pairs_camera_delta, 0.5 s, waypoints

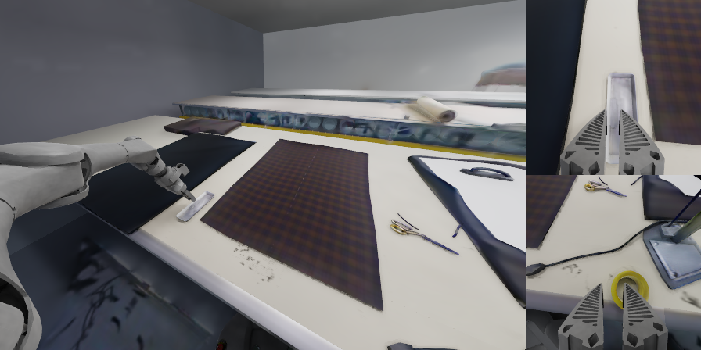R 599 492 236, 15 53 83, 95 15 -27, 46. L -403 135 828, 16 61 78, 90 23 -37, 28. Base. Camera 633, -2 -82 -57

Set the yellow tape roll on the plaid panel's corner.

R: position x=+1 y=+3 z=-3 rotation rx=+0.0 ry=+0.4 rz=+0.7 grip=+2 | L: position x=-1 y=+1 z=+1 rotation rx=-0.2 ry=-0.4 rz=-0.2 grip=+2 | base forward=+0 left=+0 turn_left=+0.0
